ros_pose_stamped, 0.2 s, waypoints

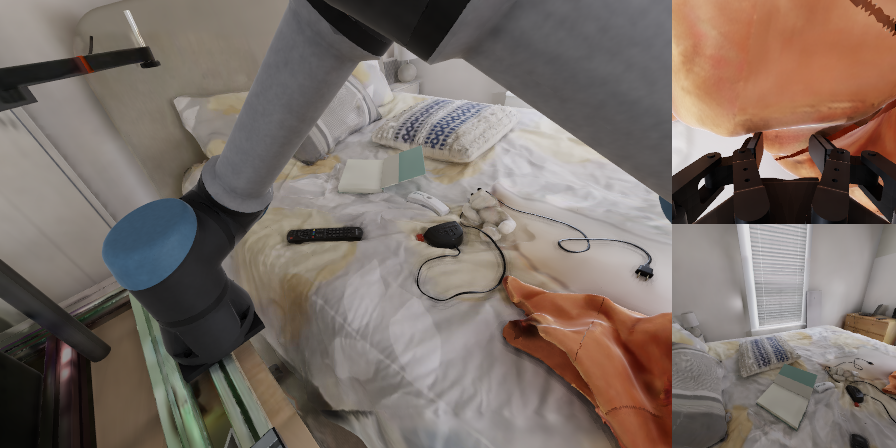R 537 -586 127, 16 -20 -97, -60 76 -26, 43. Camera 35 -384 502, 45 65 -61, 77 -63 -12
pose: {position: {x: 0.5373, y: -0.5856, z: 0.1270}, orientation: {x: -0.326, y: 0.936, z: -0.122, w: 0.043}}
gripper: {position: 0.0427}

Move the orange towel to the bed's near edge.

pose: {position: {x: 0.5105, y: -0.5954, z: 0.1251}, orientation: {x: -0.326, y: 0.937, z: -0.121, w: 0.043}}
gripper: {position: 0.0426}
